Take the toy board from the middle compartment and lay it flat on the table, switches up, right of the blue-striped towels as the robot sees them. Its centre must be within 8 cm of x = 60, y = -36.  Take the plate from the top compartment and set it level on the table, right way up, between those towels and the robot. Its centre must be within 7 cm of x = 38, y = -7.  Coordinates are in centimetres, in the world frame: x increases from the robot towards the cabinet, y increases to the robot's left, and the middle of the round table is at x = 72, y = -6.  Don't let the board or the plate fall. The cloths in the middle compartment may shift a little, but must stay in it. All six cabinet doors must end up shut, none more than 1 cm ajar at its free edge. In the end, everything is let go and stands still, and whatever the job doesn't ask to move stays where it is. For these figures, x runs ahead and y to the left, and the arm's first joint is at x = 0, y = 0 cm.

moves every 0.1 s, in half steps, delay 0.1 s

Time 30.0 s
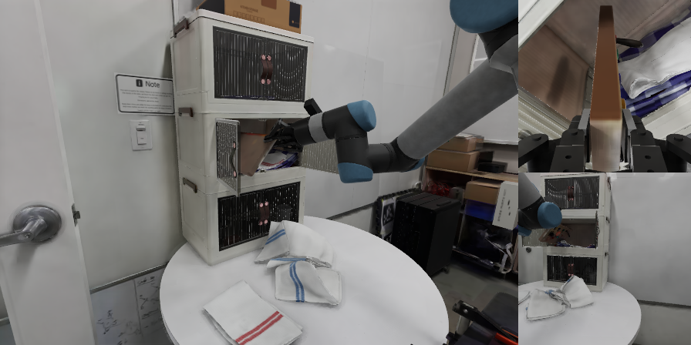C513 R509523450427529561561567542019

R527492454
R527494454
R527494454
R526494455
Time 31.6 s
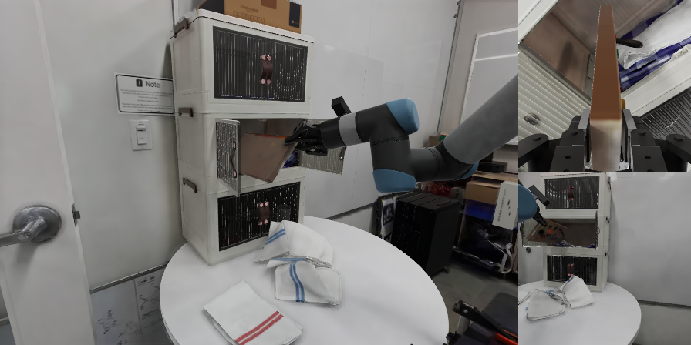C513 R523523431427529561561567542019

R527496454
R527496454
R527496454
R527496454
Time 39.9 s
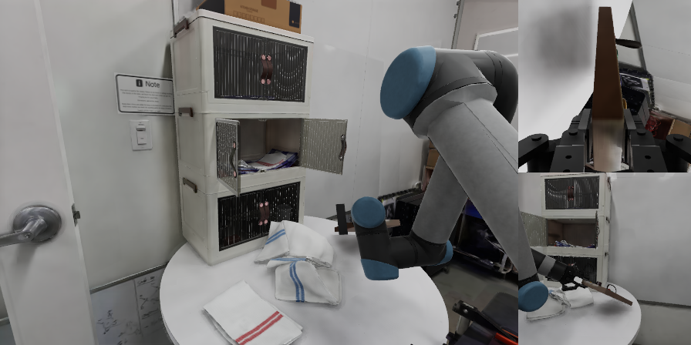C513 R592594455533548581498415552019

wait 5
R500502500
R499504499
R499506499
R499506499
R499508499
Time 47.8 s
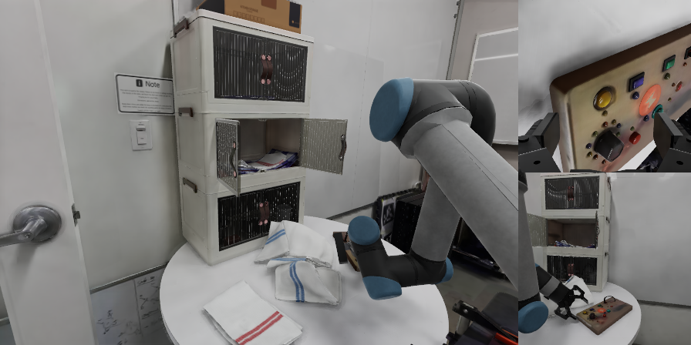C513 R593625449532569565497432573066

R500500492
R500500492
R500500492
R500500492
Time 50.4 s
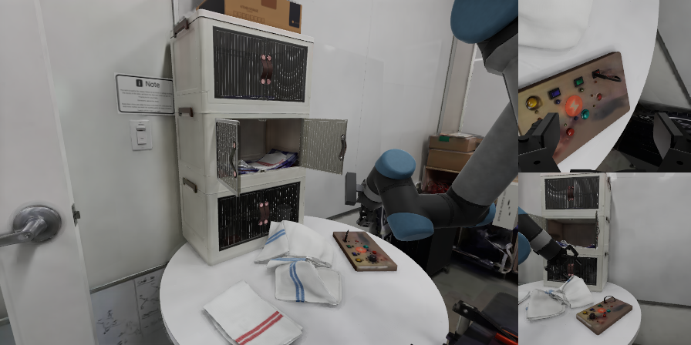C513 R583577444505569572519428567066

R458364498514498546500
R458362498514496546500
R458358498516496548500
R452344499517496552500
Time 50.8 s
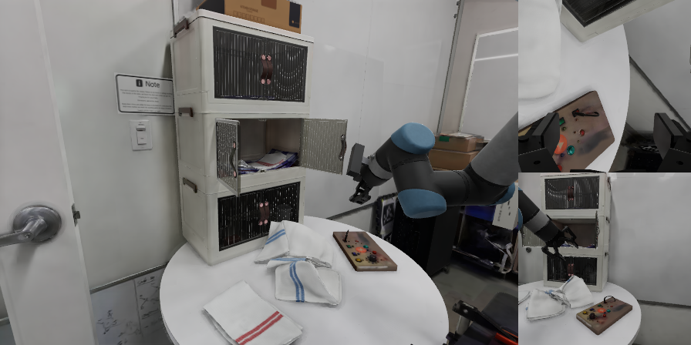C513 R577559444489563577534429562066

R448328500520496557500
R443320502520496560500
R456362503514496546500
R455360504514496546500
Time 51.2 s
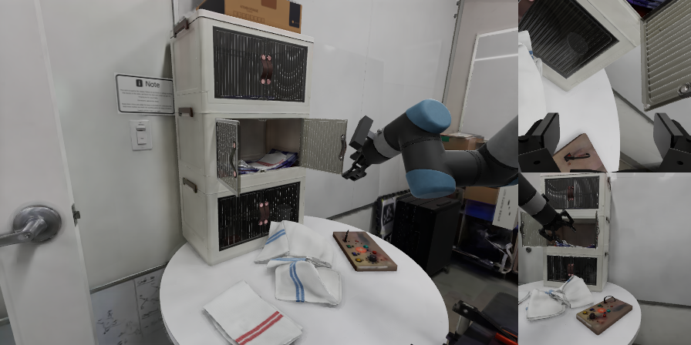C513 R570539443475552581549435558066

R448360511513496548500
R438350516514496552500
R426344526512496555500
R413344534510496556500
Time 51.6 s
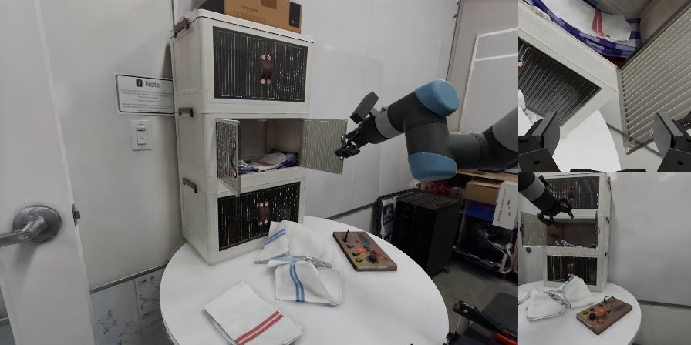C513 R564523444464542583561443555066

R401348544507496556500
R422384536504496542500
R414390542503496541500
R408392548501496542500
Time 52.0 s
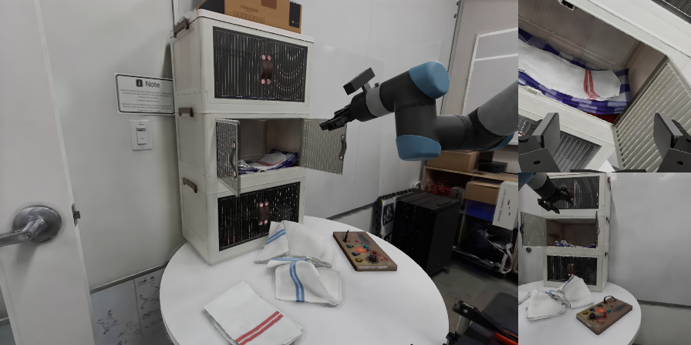C513 R553505449455530584571456554066

R394384557500496547500
R386378563500496550494
R379372567500496552494
R407404552500496541492
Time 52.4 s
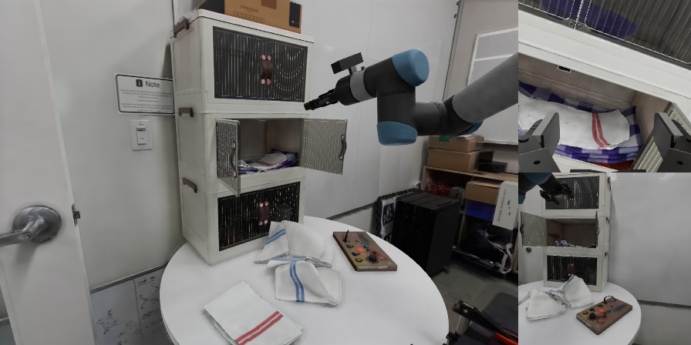C513 R543493454449522583577467555066

R405402554500496541490
R404400555500496541500
R394390560499496545500
R386380566500496550500
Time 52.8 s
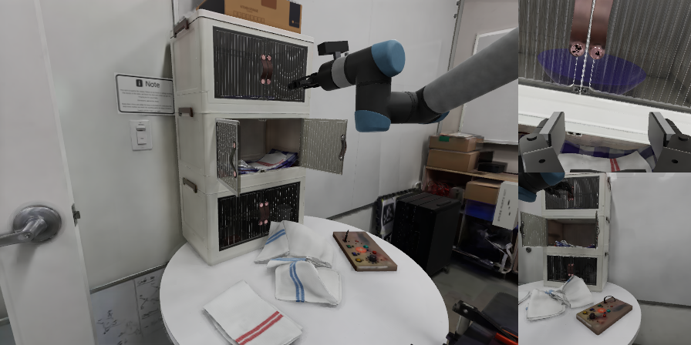C513 R529479461444511582581484557058

R410406552498496540500
R437436537499498527500
R464464521499498516500
R482484513500500508500
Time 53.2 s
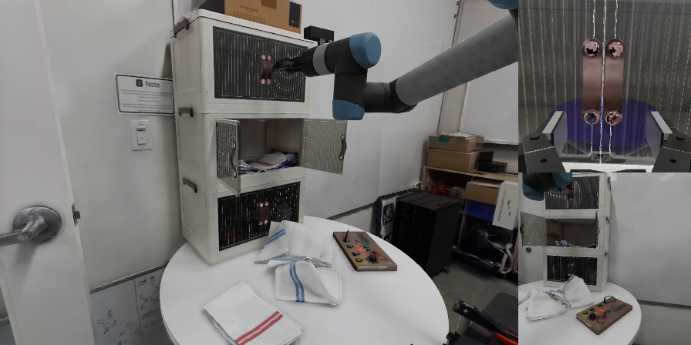C513 R518467467442502581581498558057

R492494509
R497500506
R499502504
hold
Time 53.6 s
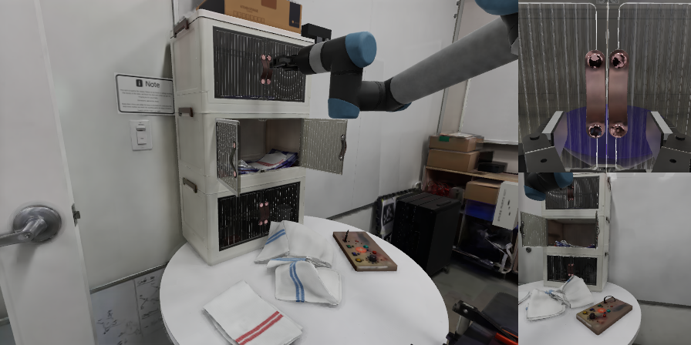C513 R517465468442500581581500558057

hold
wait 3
R497500506
R490500513
R486500520
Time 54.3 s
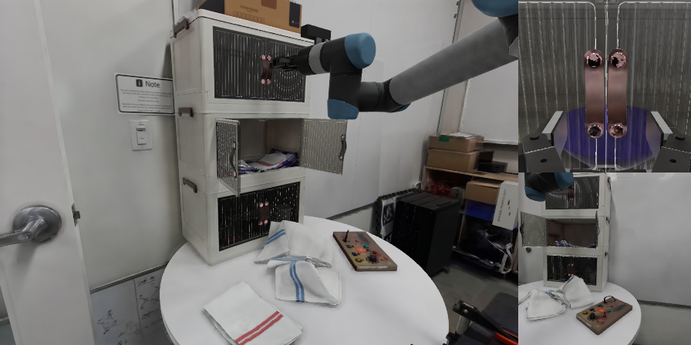C513 R516465469442500582582500558057

R482500525
R482500527
R481500529
R485500522
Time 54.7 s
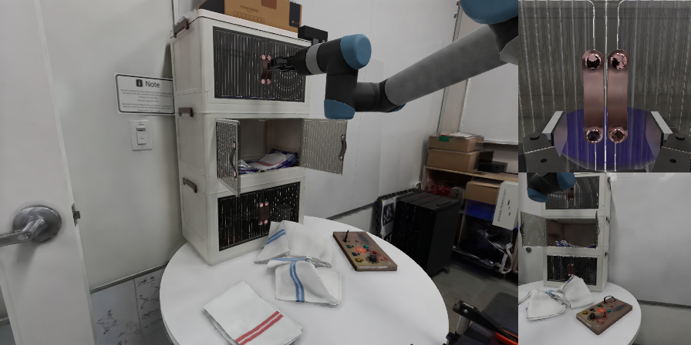C513 R515465471442500582582500558057

R485498522
R485498519
R486498517
R486500517
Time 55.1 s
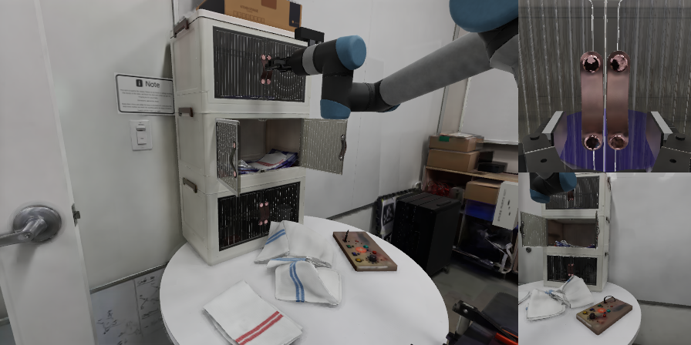C513 R513465474442500582582500558057

R486500517
R489500517
R491500516
R489500514
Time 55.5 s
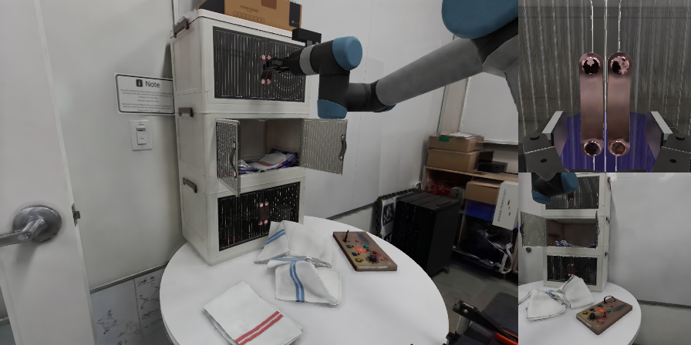C513 R512465476442500582582500558057

R490500513
R492500512
R492500512
R493500510
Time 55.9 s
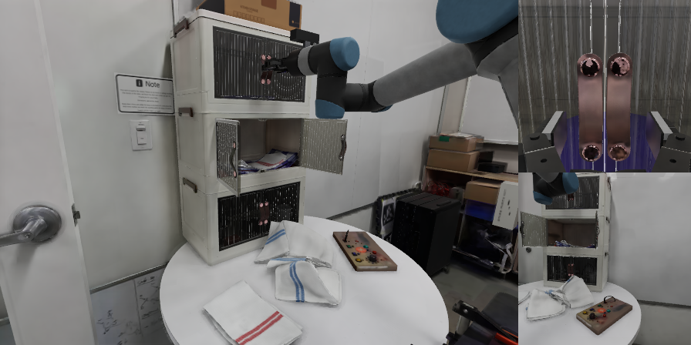C513 R511465478442500582582500558057

R493500510
R493500507
R495500506
R495498506
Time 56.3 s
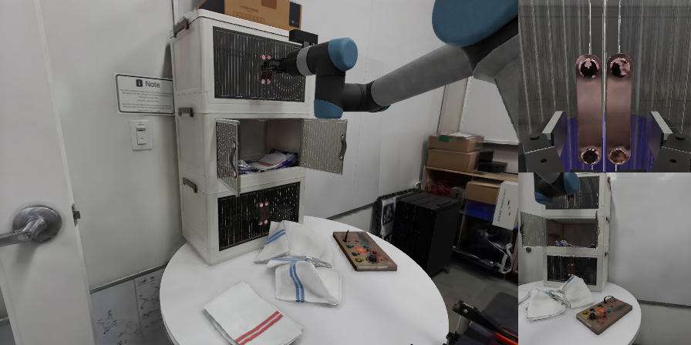C513 R510465479442500582582500558057

R495498506
R495498506
R493500507
R495500509
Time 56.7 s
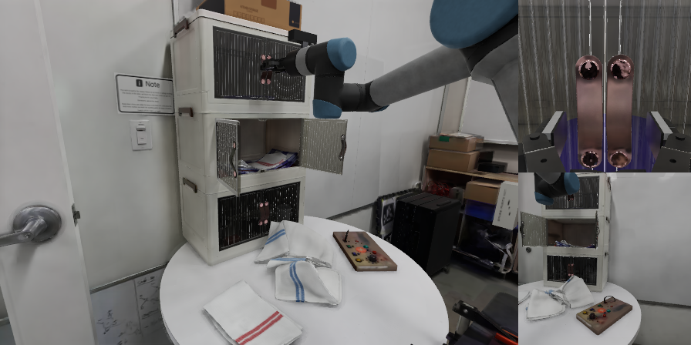C513 R509465479442500582582500558057

R495500509
R495500509
R495500506
R496500504
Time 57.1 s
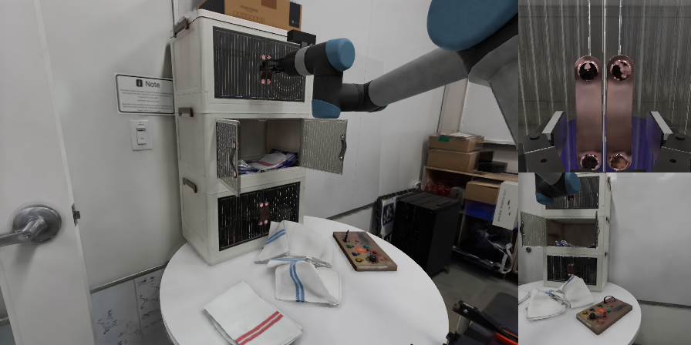C513 R509465480442500582582500558057

R497500503
hold
hold
R499500501499500499473
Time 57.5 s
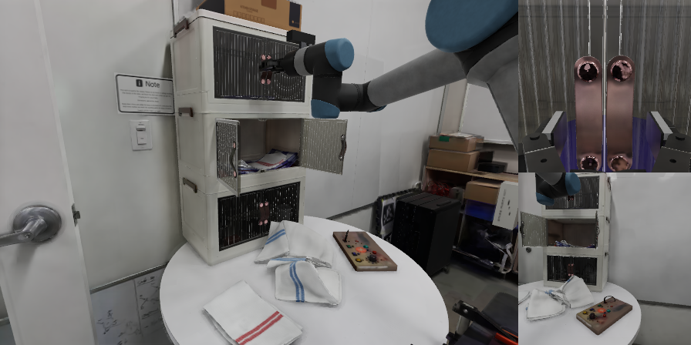C513 R508465481442500581581500558057

R500500500500500500473
R500500500500500500473
hold
R500500500500500500484
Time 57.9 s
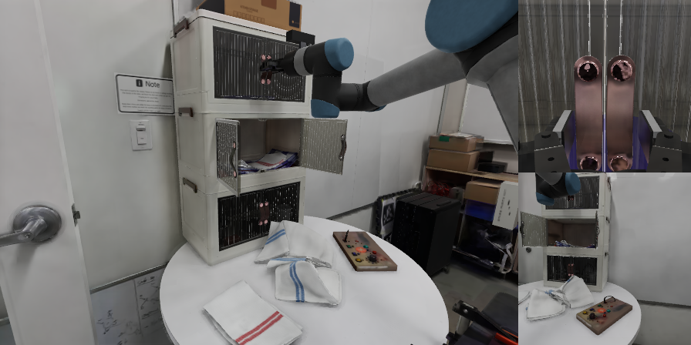C513 R508465481442500581581500558040

R501500493500500500494
R501500493
R501500493
R501500496
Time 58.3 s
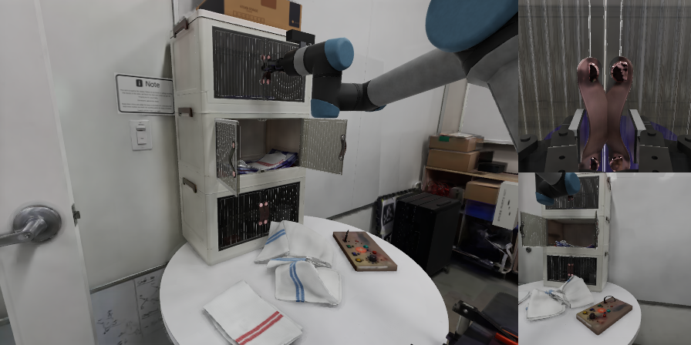C513 R508465480442500581581500558030

R501500496
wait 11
R504502493
R508502491
R511502486
R515502481
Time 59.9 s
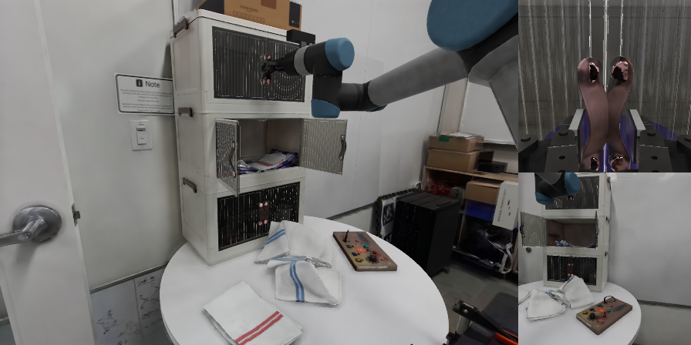C513 R508465480442500581581500558029

R518502478
R519502474
R519502474
R519502474
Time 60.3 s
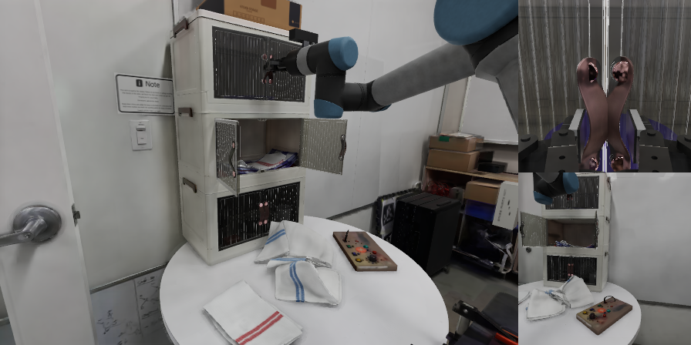C513 R510465478442500581581500558029

R519502474499500499507
R519502474499500499506
R519502474499500499510
R519502474500500500508
